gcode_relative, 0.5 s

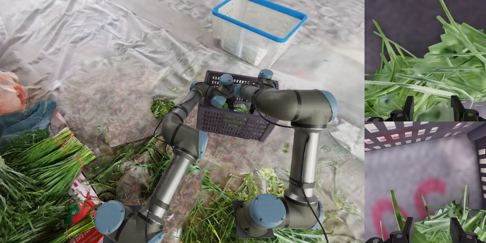R 667 -469 121, -15 2 -99, -88 45 14, 49. L 709 -343 99, 2 -27 -96, 100 -3 3, 49. Camera -144 24 1237, 56 -1 -83, -4 -100 -1

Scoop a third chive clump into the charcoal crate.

T1 G91 G1 X-0.5 Y-1.2 Z-7.5 A-0.3 B0.5 C0.4 S48.1
T2 G91 G1 X-0.4 Y-0.3 Z-7.7 A-0.6 B0.4 C-0.3 S48.1
